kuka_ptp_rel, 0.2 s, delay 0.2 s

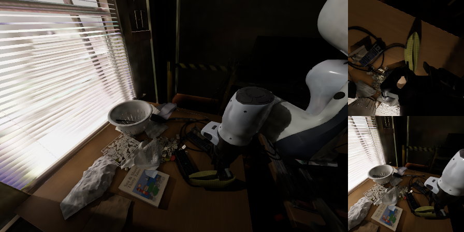R joints 34 11 -3 -151 -2 162 17, 367 222 130, 0 0 -100, -29 96 0, 52. Camera 476 481 596, 20 -74 -64, -97 -26 1

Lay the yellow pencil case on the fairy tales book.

PTP_REL {A1 -0.82, A2 3.98, A3 0.47, A4 0.79, A5 -0.49, A6 3.17, A7 0.09}
GRIP(87.6)
